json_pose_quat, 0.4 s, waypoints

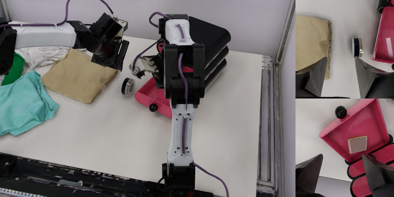R 341 -216 143, 1 22 -97, 83 55 13, 84. L 403 -7 131, 67 -14 -73, -22 -98 -1, 55. Camera -659 -363 1048, 70 15 -70, 21 -98 0
{"right": {"position": [0.341, -0.216, 0.143], "rotation": [0.049, -0.465, -0.878, -0.101], "gripper": 0.084}, "left": {"position": [0.403, -0.007, 0.131], "rotation": [0.037, 0.924, -0.104, 0.365], "gripper": 0.055}}

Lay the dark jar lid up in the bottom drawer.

{"right": {"position": [0.307, -0.205, 0.177], "rotation": [0.105, -0.447, -0.869, -0.184]}, "left": {"position": [0.393, -0.053, 0.094], "rotation": [0.034, 0.923, -0.101, 0.371]}}
